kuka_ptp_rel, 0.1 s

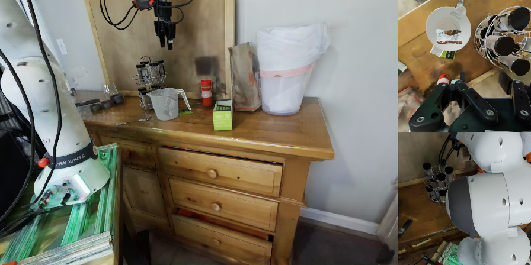R joints 11 -11 24 -117 12 109 14, 390 336 300, -6 13 -99, -30 94 15, 61. Camera 220 -598 344, 26 85 -46, 94 -33 -9

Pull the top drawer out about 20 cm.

PTP_REL {A1 -0.43, A2 -1.78, A3 -2.97, A4 -3.62, A5 1.54, A6 1.07, A7 -4.92}
GRIP(60.1)
